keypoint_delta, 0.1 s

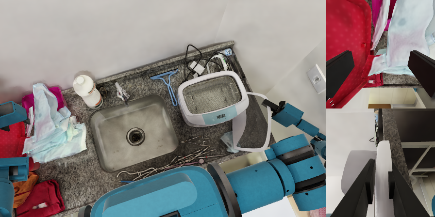R 493 1213 413, -83 0 56, -1 100 -1, 13. L -554 983 248, 0 100 1, 94 -1 33, 72. Camera 1241, 0 95 30, 100 0 0

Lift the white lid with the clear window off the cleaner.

R500501501500513499501488500 L500500500500500500500500500
